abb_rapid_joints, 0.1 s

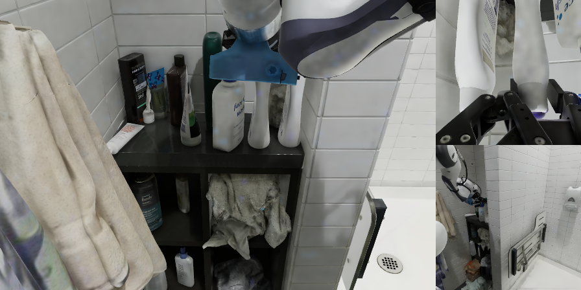R joints 30 28 -5 -94 -65 138 99, 755 239 320, 69 -37 -62, 47 88 0, 39. Camera 135 471 522, 83 -18 -53, -22 -98 -1
MoveAbsJ [29.6,28.2,-4.8,-93.7,-64.8,137.7,98.6], vmax, fine, tool0;
g_MoveTo 39.2;

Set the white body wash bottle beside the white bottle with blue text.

MoveAbsJ [29.6,28.0,-4.9,-94.2,-65.0,137.8,98.9], vmax, fine, tool0;
g_MoveTo 59.5;
